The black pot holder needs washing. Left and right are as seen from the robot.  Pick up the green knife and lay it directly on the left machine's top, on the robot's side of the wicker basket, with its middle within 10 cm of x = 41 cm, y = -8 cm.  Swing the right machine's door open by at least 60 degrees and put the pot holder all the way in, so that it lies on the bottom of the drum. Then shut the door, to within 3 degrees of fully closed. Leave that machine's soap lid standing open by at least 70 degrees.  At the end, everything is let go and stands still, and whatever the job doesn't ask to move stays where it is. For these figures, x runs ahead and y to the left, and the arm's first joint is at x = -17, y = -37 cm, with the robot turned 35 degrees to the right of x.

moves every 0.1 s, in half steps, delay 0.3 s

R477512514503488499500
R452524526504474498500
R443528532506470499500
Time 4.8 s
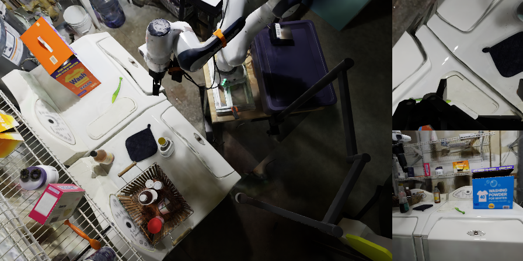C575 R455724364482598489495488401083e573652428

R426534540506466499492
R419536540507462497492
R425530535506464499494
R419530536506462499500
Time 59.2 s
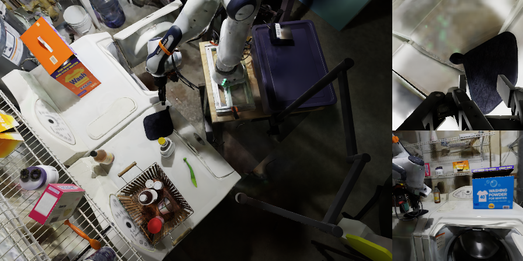C575 R454784370502580440502440420039e533648421

R507478504488502504500
R504480501492498505500
R503480495492498505500
R503482495492496505500
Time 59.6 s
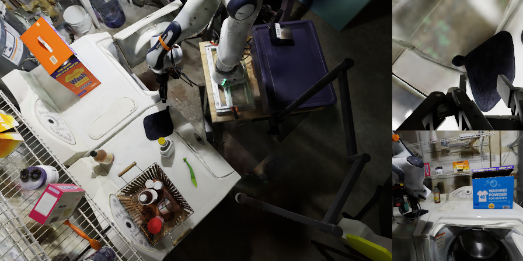C575 R455783372501577436497436423039e535647422

R503482495494496506500
R501486498495498504500
R501490498
R501496498
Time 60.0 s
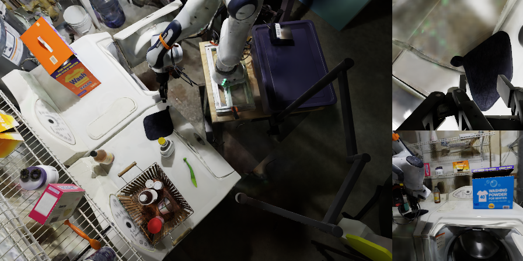C575 R456782372500575434498434425039e536647422

hold
hold
hold
hold
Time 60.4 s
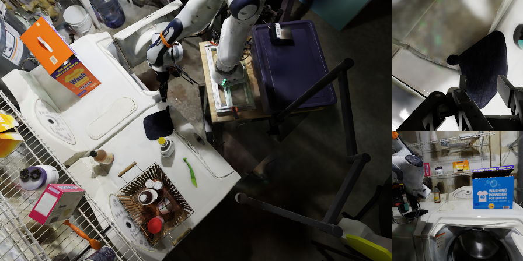C575 R456781372500574433499433426039e537647422

R497520505483500501500
R495538511467500500500
R491556521455500499500
R484572528449500498500
R479580529444500497500
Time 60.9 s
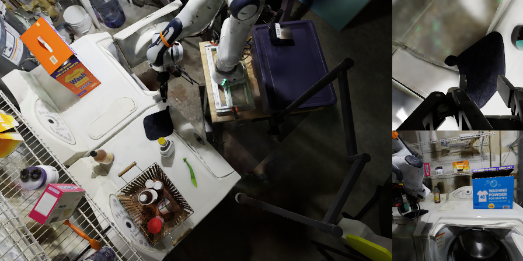C575 R456781372499572430500430428039e536647423

R472582525443500496500
R470586521443500496500
R470590521444500497500
R476582511457498496500
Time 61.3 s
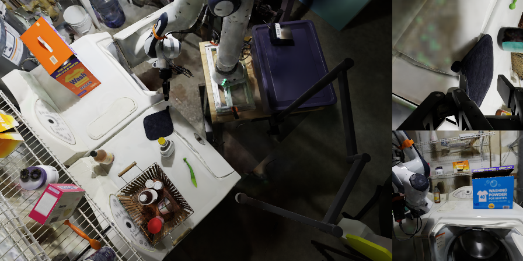C575 R457787376499548412501412452039e516652431

R484572502472496496500
R494556491484492495500
R501538484493490496500
R503528481499490497500
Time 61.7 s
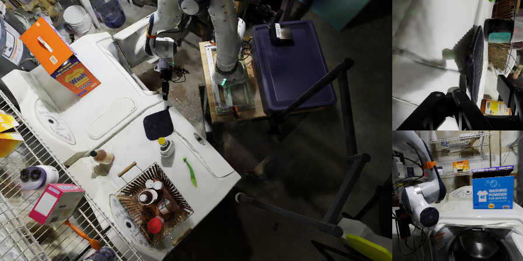C575 R454794378496527404501404473039e497663440

R507522478502492497500
R509522468502492497500
R509524461505494496500
R507526452505494496500
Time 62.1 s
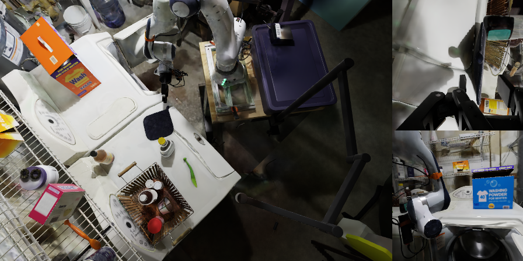C575 R452797375497521402501402479039e490669443

R509530446506496494500
R508534448508496495500
R509536453508496495500
R510536463508496495500
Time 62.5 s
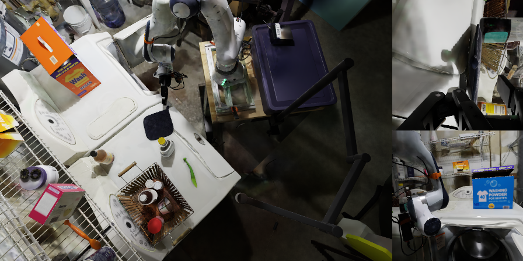C575 R452796369498519402501402481039e489669441

R508536477508496495500
R505536482508498495500
R505534482508498495500
R504534479508498495500
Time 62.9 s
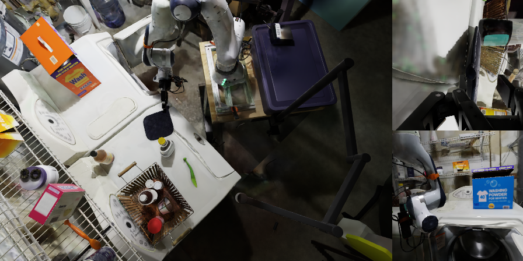C575 R453796364498519402501402481039e489669439

R506534476508496495500
R507536474508496495500
R507536478508496495500
R507536485508496495500
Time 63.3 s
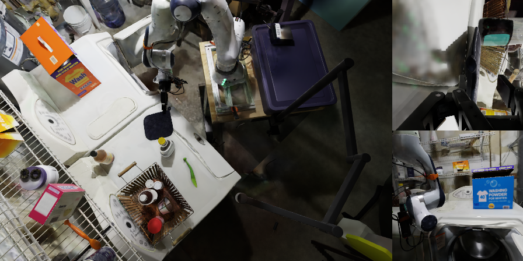C575 R452796362498519402501402481039e488669438

R505536492507496497500
R505536496507498497500
R505534496508498495500
R505534496508498495461
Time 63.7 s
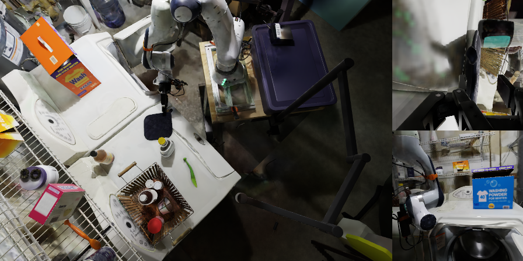C575 R453796359498519402501402481039e488670437

R503530495505498496461
R502520497504498498463
R500512500502498497472
R498504503501500498480
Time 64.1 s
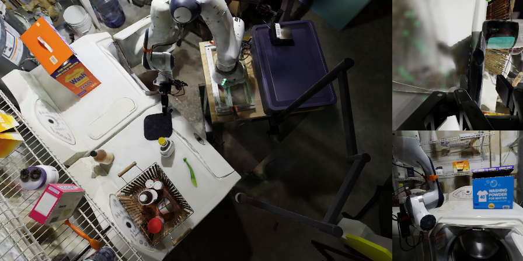C575 R453799359499521402501402479028e487671437

R497500505501500498489
R498500506501500498490
R499500504501500498490
R499500504501500498490
